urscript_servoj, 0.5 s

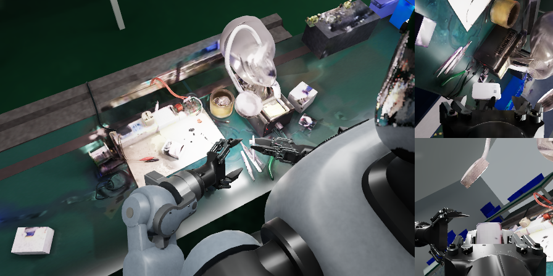R joints -93 45 7 111 62 18 -36, 287 -45 152, 59 80 11, 67 -41 -62, 44. L joints 85 -60 -31 -133 -157 28 -62, 269 9 170, 24 -87 -43, 57 -24 79, 82. Camera 4 244 861, 44 -23 -87, -46 -89 0
servoj([-1.6304, 0.7856, 0.1254, 1.9399, 1.0758, 0.3116, -0.6274]) # right
rq_move(147) # right
servoj([1.4831, -1.0476, -0.5451, -2.3198, -2.7424, 0.4960, -1.0744]) # left
rq_move(53) # left

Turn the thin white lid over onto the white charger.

rq_move(174) # right
servoj([1.4500, -1.0699, -0.4782, -2.2896, -2.6913, 0.4965, -1.0562]) # left
rq_move(50) # left
